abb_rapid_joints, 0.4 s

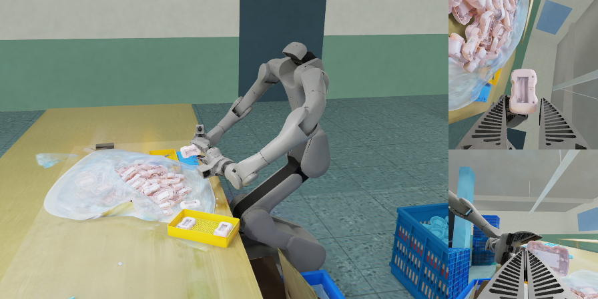R joints -58 -45 -45 -80 57 35 54, 474 10 207, 28 94 22, 96 -28 0, 2. L joints 3 59 109 -77 -148 50 -48, 493 26 208, 25 -97 4, 26 11 96, 66. Camera 964 1688 839, -32 -88 -34, -94 34 0
T_ROB_R: MoveAbsJ [-57.6,-44.8,-45.4,-80.2,57.0,34.5,54.4], vmax, fine, tool0;
T_ROB_R: g_MoveTo 2.0;
T_ROB_L: MoveAbsJ [3.1,58.8,109.2,-77.4,-147.9,50.3,-47.9], vmax, fine, tool0;
T_ROB_L: g_MoveTo 66.4;

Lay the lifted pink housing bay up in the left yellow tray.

T_ROB_R: g_MoveTo 0.0;
T_ROB_L: g_MoveTo 52.9;
